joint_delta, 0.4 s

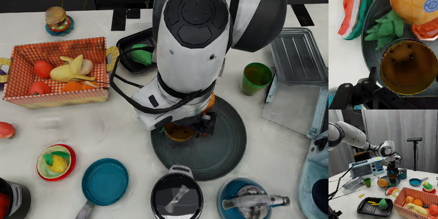R joints 8 53 -13 -72 12 123 9, 746 -12 96, -2 0 -100, 25 97 -1, 88. Camera 954 -43 617, -45 0 -89, 0 100 -1

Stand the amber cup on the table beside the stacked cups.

R509463500432502544496500
